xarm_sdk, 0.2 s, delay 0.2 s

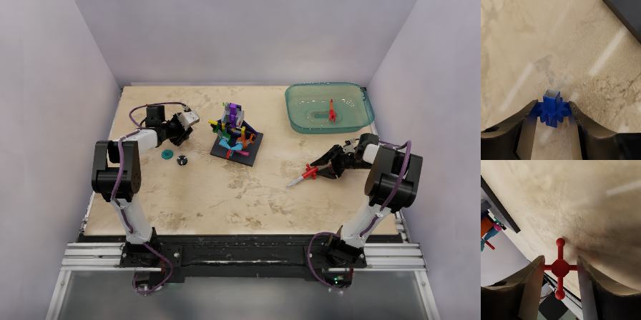R 324 -282 31, 35 62 -70, -53 -49 -69, 39. L 472 235 48, 59 -50 -64, -78 -57 -27, 35. Camera -155 12 954, 48 0 -87, 0 -100 0
right.set_servo_cartesian([323.5, -282.1, 31.1, -135.5, 9.0, -38.9])
right.set_gripper_position(387)
left.set_servo_cartesian([471.6, 235.2, 47.6, -157.3, -46.2, -70.3])
left.set_gripper_position(343)

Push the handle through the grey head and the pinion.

right.set_servo_cartesian([323.5, -282.5, 30.5, -135.8, 9.0, -39.0])
right.set_gripper_position(0)
left.set_servo_cartesian([471.5, 235.1, 47.8, -157.3, -46.2, -70.4])
left.set_gripper_position(0)
